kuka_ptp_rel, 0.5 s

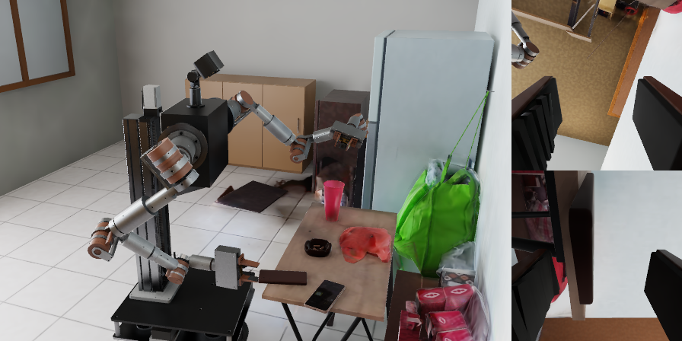R joints -143 97 79 -103 29 -50 -122, 368 -317 15, 99 -17 3, -3 1 100, 50. L joints -132 -69 100 -73 76 -89 51, 634 197 342, -19 -97 -18, 95 -13 -28, 40. Torso joints 423. Base. Head 0 54. Camera 658 -1788 941, -18 92 -34, 98 19 0

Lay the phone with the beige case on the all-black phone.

R: PTP_REL {A1 -2.47, A2 -1.01, A3 -2.92, A4 0.55, A5 0.70, A6 -4.30, A7 -1.05}
R: GRIP(49.8)
L: GRIP(40.0)
